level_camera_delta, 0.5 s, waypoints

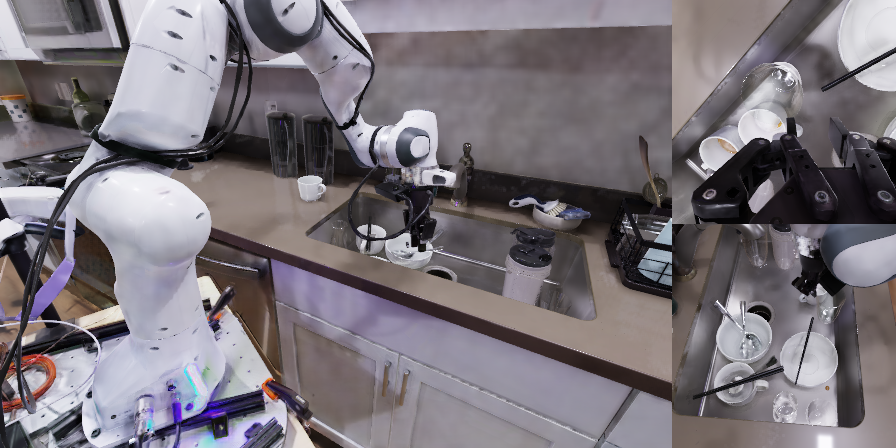R 220 472 749, 5 98 -21, -26 22 94, 36. Camera 486, 0 47 88, 100 1 0

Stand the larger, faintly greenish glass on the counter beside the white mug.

R497596475500500500500
